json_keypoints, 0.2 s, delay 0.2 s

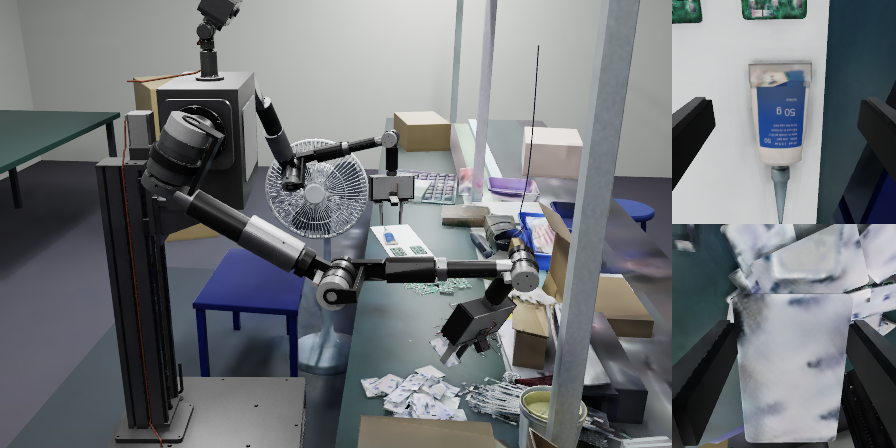R 627 -348 107, -37 24 -90, -75 -65 14, 43. L 557 574 88, 1 -10 -99, -98 -19 1, 60. Base. Camera 380 -1634 883, -1 94 -34, 100 1 0
{"right": {"points": [672.0, -376.7, 214.5, 650.6, -327.8, 102.5, 603.6, -369.0, 111.3]}, "left": {"points": [556.1, 585.9, 207.7, 517.8, 566.1, 88.9, 596.1, 581.0, 87.9]}, "base": [0.0, 0.0, 0.000]}

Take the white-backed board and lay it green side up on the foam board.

{"right": {"points": [672.5, -375.8, 213.1, 647.1, -329.4, 102.4, 608.7, -362.7, 109.1]}, "left": {"points": [557.4, 585.4, 210.9, 520.3, 564.9, 92.1, 596.5, 579.5, 91.1]}}
